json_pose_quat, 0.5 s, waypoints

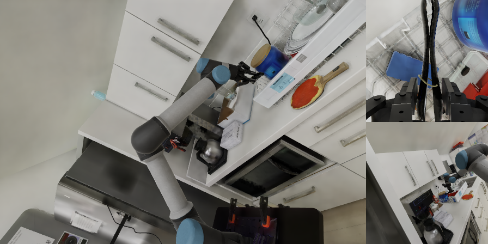R 792 -120 185, 32 -7 -95, 89 -32 32, 26. Camera -23 -762 557, 50 85 -15, 32 -35 -88
{"arm": {"position": [0.792, -0.120, 0.185], "rotation": [0.123, 0.805, 0.569, 0.110], "gripper": 0.026}}

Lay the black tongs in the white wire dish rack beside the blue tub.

{"arm": {"position": [0.860, -0.157, 0.155], "rotation": [0.141, 0.737, 0.649, 0.126], "gripper": 0.000}}
